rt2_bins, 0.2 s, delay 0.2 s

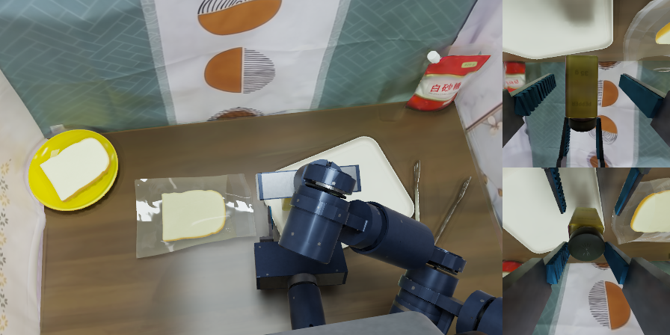R 382 -89 173, 33 -1 -94, 6 100 1, 43. L 349 -79 105, 92 -8 -38, 9 100 0, 80. Camera 100 41 971, 38 -6 -92, -15 -99 0

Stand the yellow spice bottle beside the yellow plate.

0 127 128 127 128 128 128 166 130 129 128 128 128 128 34
